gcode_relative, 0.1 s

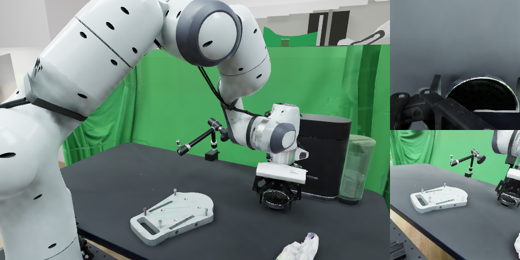R 595 -261 24, 0 0 -100, -17 99 0, 84. Camera -171 -431 505, 81 51 -28, 54 -84 0

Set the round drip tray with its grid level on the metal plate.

G91 G1 X2.7 Y0.7 Z-0.2 A0.0 B0.0 C0.0 S83.4
